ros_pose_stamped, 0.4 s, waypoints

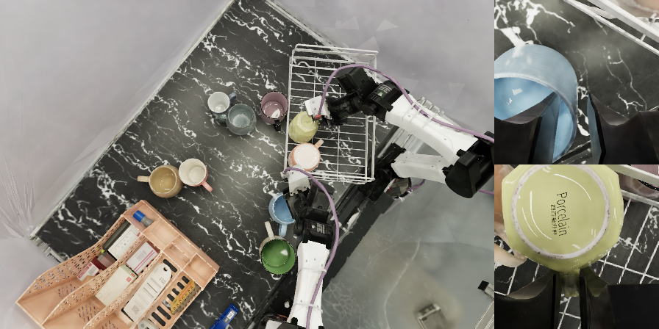R 272 -271 101, 41 53 -74, 80 -60 2, 16. L 171 -48 63, 39 -29 -87, -49 -87 8, 25. Camera 278 68 1057, 9 -10 -99, -78 -62 0
right_pose: {position: {x: 0.2716, y: -0.2708, z: 0.1012}, orientation: {x: -0.832, y: -0.422, z: -0.325, w: 0.153}}
right_gripper: {position: 0.0156}
left_pose: {position: {x: 0.1705, y: -0.0476, z: 0.0630}, orientation: {x: 0.939, y: -0.235, z: 0.230, w: 0.099}}
left_gripper: {position: 0.0248}

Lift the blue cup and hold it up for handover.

right_pose: {position: {x: 0.2648, y: -0.2768, z: 0.1216}, orientation: {x: -0.830, y: -0.422, z: -0.326, w: 0.164}}
right_gripper: {position: 0.0426}
left_pose: {position: {x: 0.1681, y: -0.0470, z: 0.0998}, orientation: {x: 0.942, y: -0.230, z: 0.217, w: 0.109}}
left_gripper: {position: 0.0000}
